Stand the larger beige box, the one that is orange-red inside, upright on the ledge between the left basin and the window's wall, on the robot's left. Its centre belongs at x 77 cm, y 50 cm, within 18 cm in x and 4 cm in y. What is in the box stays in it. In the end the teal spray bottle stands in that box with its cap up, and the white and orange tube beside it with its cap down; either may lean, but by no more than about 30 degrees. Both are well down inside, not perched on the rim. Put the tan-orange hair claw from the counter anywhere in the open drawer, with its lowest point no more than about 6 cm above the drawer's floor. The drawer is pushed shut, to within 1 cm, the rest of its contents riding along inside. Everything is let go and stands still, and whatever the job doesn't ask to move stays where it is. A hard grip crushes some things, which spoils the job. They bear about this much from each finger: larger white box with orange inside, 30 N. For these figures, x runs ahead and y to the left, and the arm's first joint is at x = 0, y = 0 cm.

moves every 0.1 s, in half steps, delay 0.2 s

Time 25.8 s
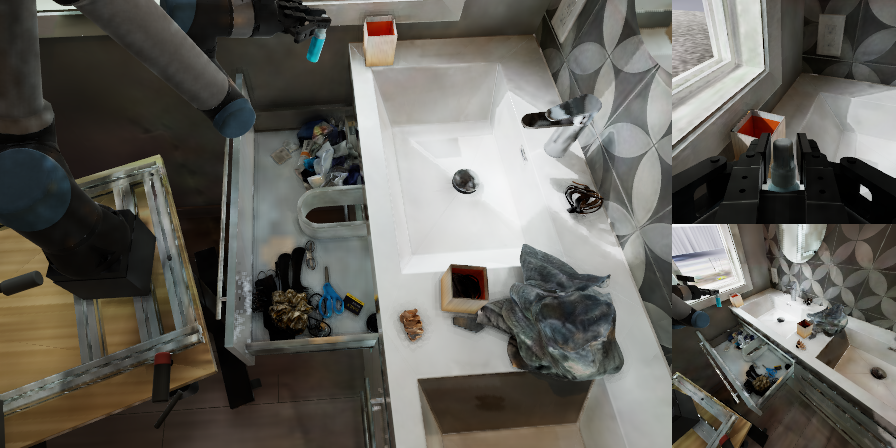C563 R500649450584529546547501412019

R601488584527462459490
R602494583524466464490
R591500574517474474490
R568510554508488488490
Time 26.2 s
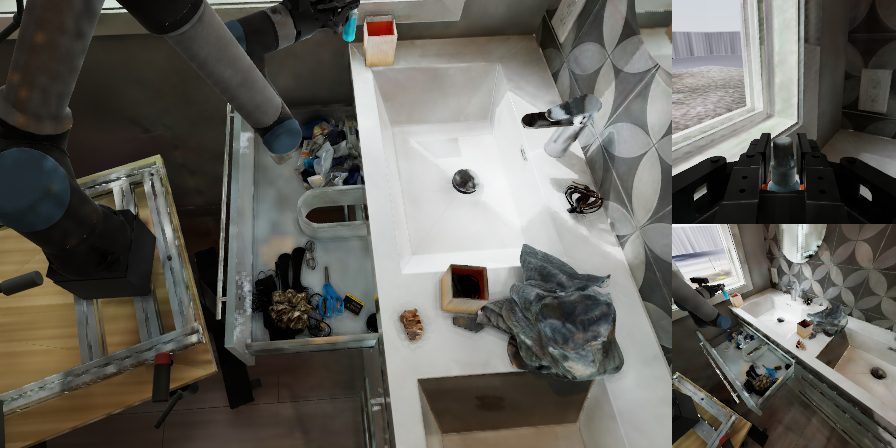C563 R516647463576503565565501424019

R552520542503496494490
R525542521
R508562509
R496574498
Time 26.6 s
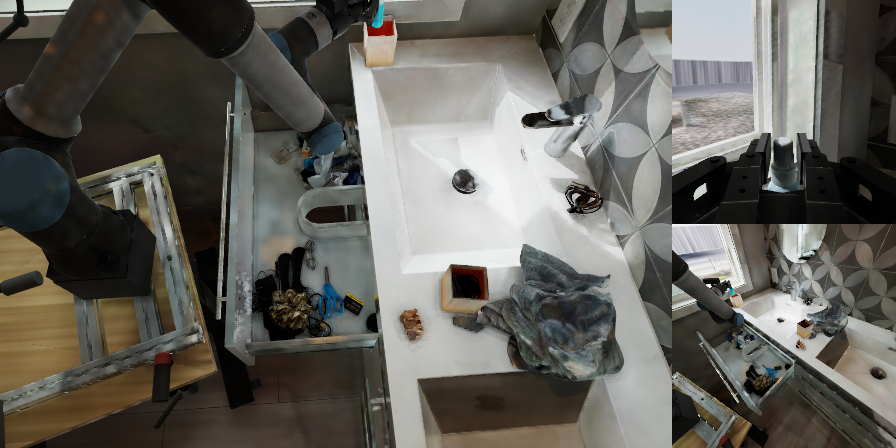C563 R526650471573496569569500427019

R496576496
R496572496
R496568496
R497552497
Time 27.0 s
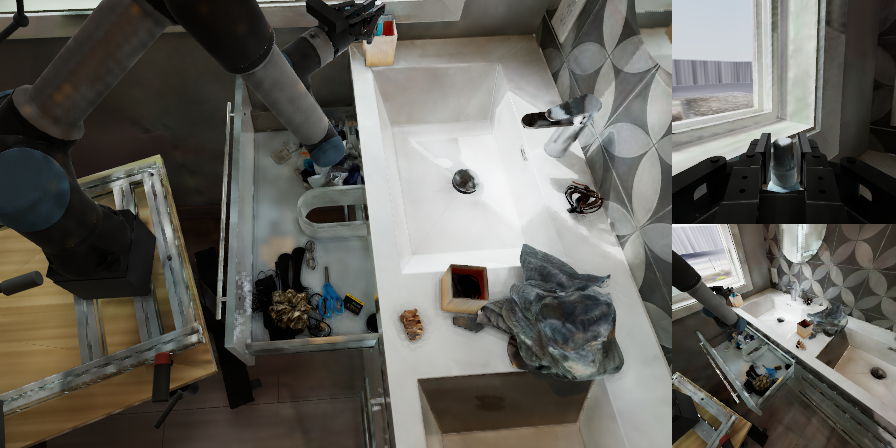C563 R526663471573496569569500427019

R499540499
R501520499
R501508499
hold
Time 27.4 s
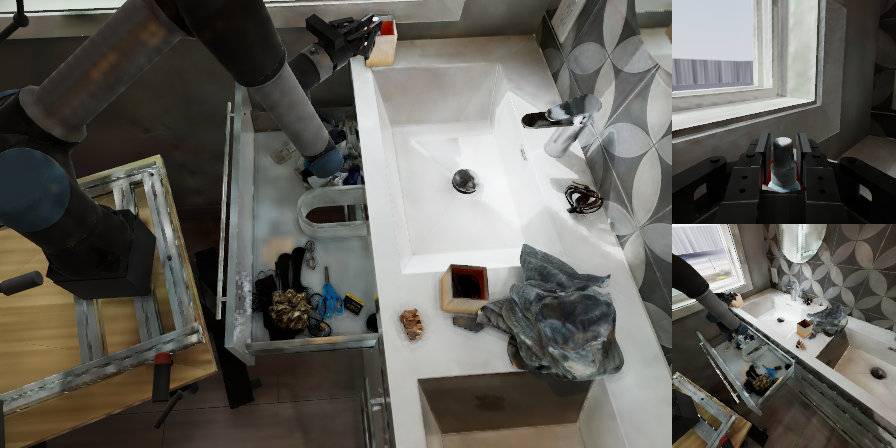C563 R525671470573496569569500427019

hold
R500500500501500501516
R500500500501500501516
R500500500500500500516
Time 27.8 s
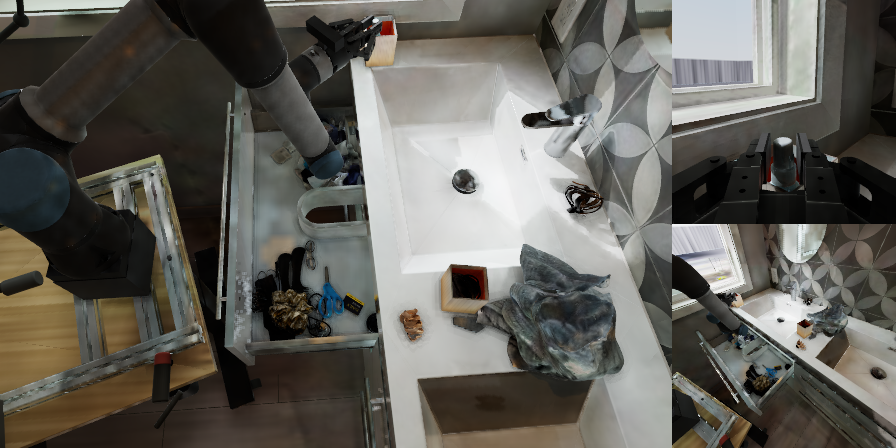C563 R525671470573496569569500427019

R499500499500500500507
R491492490
R481484482
R459472464490498504500
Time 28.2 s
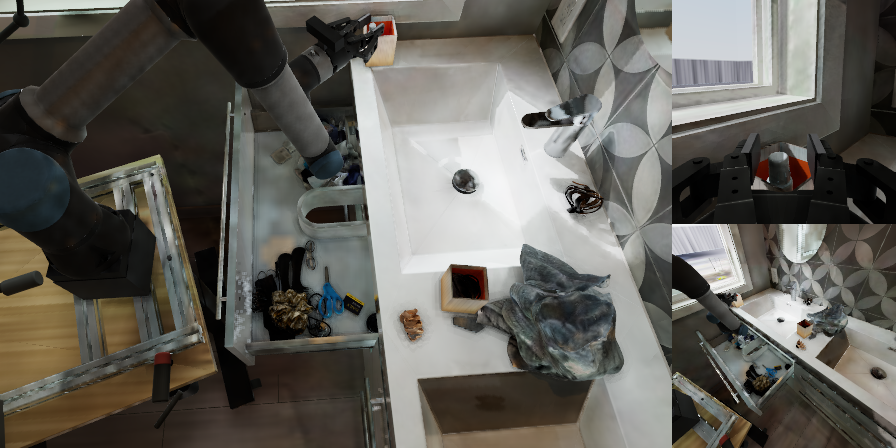C563 R524671469573496569569501427035

R441468451481498506500
R428486444458496514500
R426508448443496517500
R419524447427494523500
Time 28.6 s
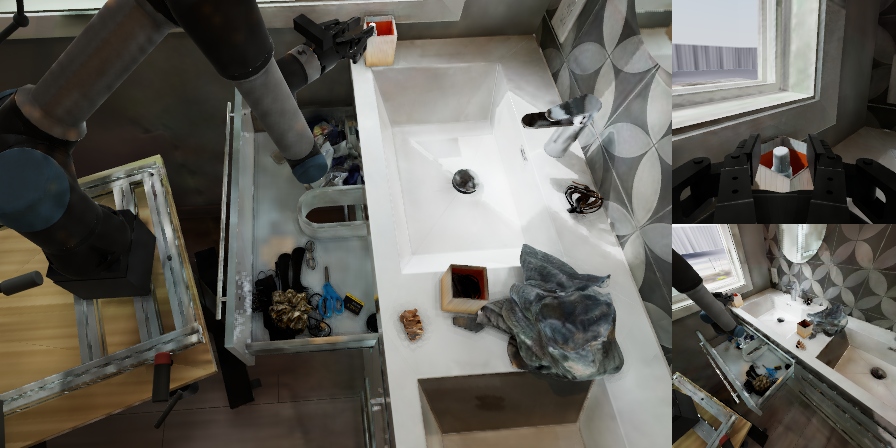C563 R514668461571513569570493429035

R413526444422494525500
R410536446418494526500
R412546451418494526500
R414570462418494526500
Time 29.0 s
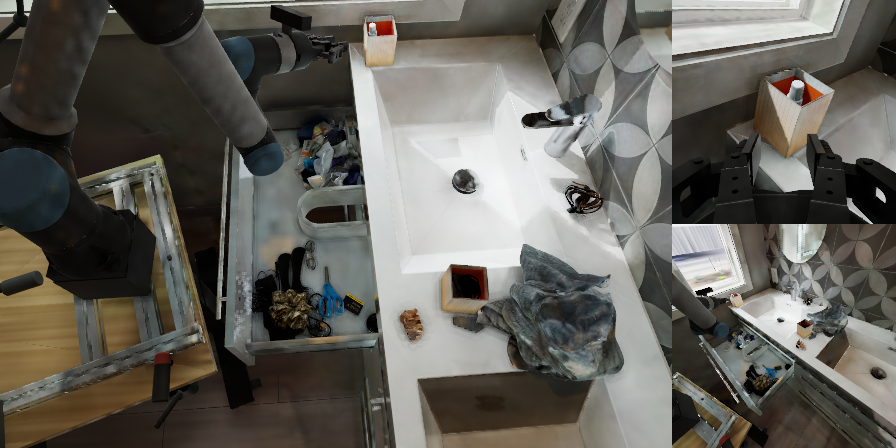C563 R498675451563556554576472441035

R415586469419494527500
R422614482421494526500
R427626491424494526500
R435640500428494525500
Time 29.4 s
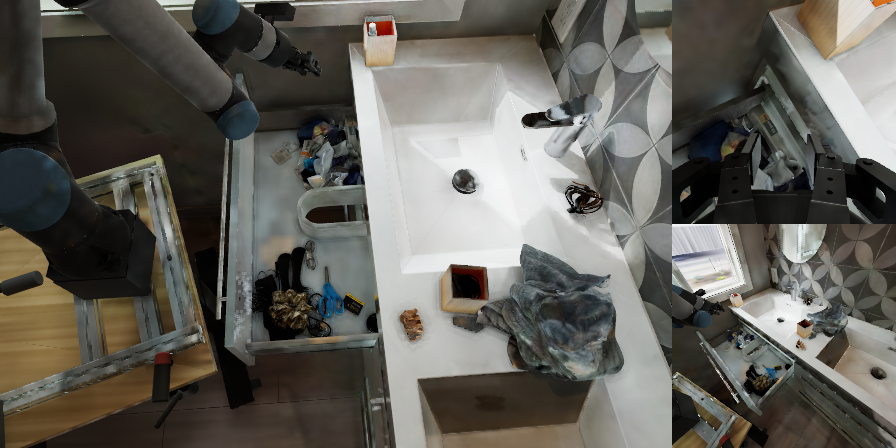C563 R483693445549586518584461462035

R439644501430494524500
R456650494442494520500
R468652486453496516500
R491642476474498510500
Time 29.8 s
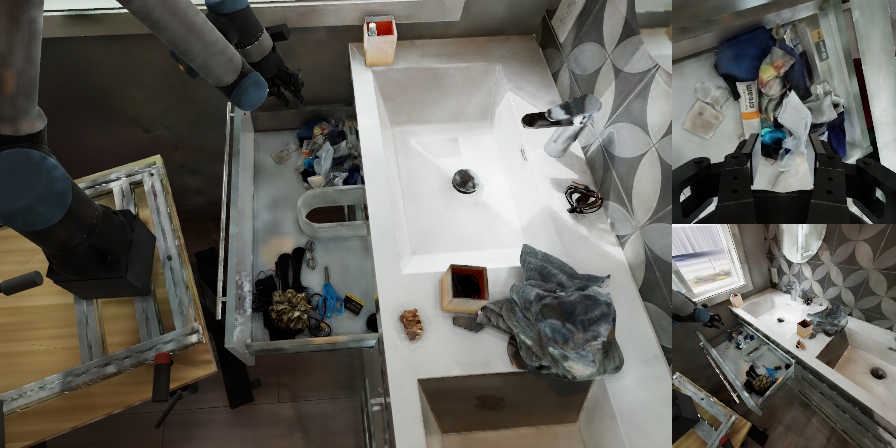C563 R474717445537592484590461480035

R504628472486498505500
R512590475
R509560483
R505524493
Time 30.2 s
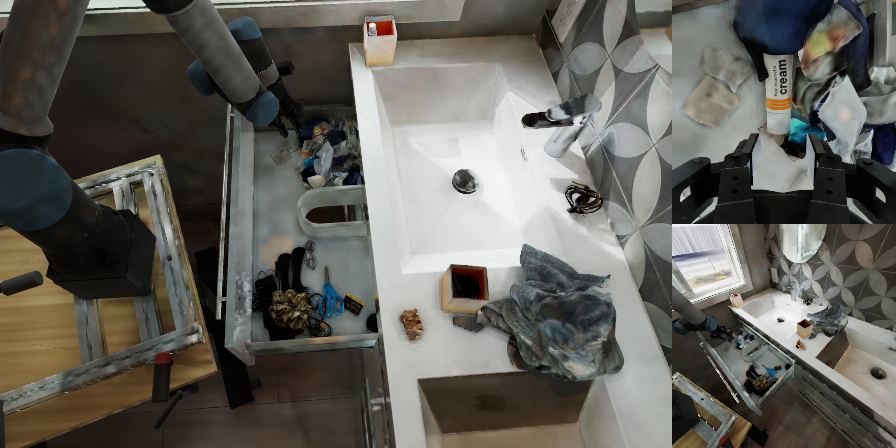C563 R474740440532591474592463486035

R502510496
hold
hold
R504516496
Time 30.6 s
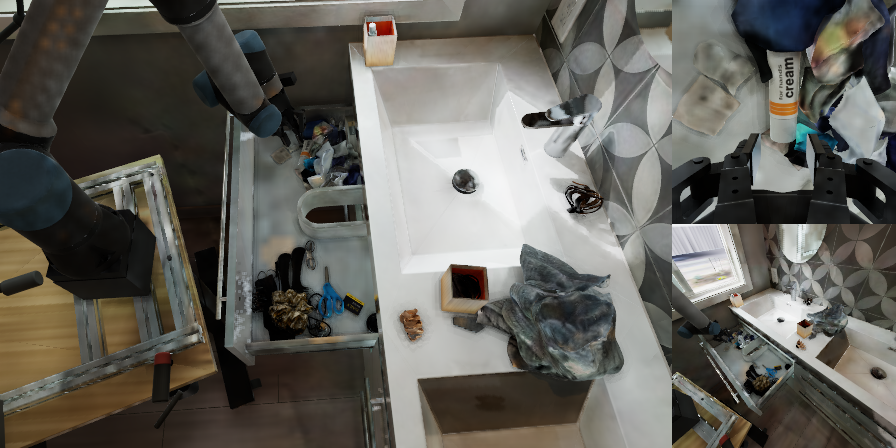C563 R474743439532591474592463486035

R510530493
R518550487500502500500
R521560484
R518556484
R513542488
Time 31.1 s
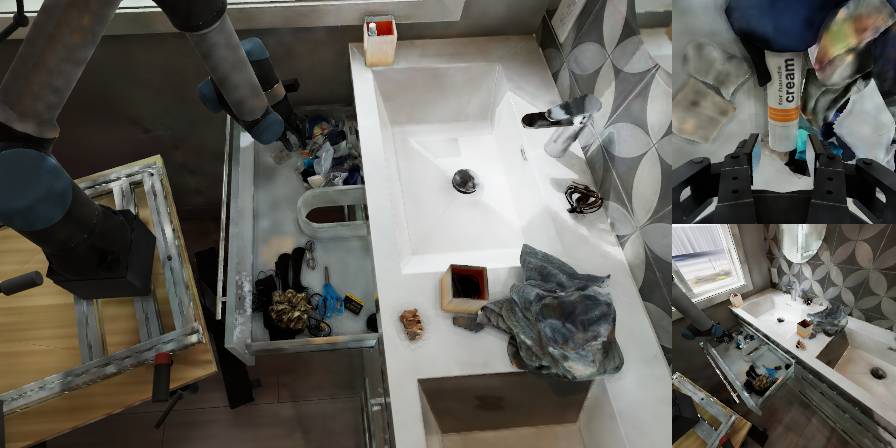C563 R477752437532591473592463485035

R512530492
R510528493
R504516496
R501508499
